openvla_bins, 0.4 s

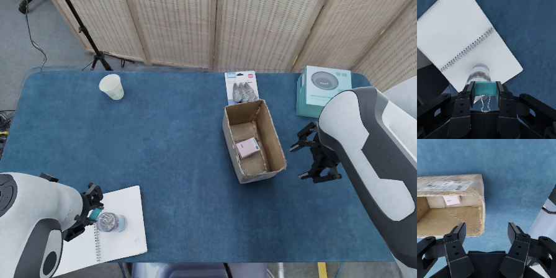R 229 57 629, -35 39 85, 20 92 -34, 60. L -293 190 643, 0 34 94, 40 -86 31, 29. Camera 863, 2 -35 -94

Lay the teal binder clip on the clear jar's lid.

128 128 128 128 128 128 181 129 133 128 128 128 128 0
